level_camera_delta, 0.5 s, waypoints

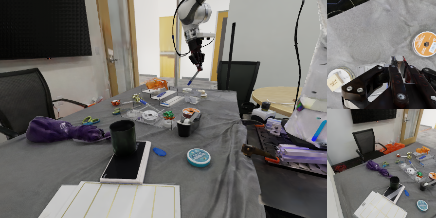R 216 111 927, 26 94 -22, -73 4 -69, 13. Camera 354, 0 37 93, 100 1 0

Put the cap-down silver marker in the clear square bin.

R515509528496497503488
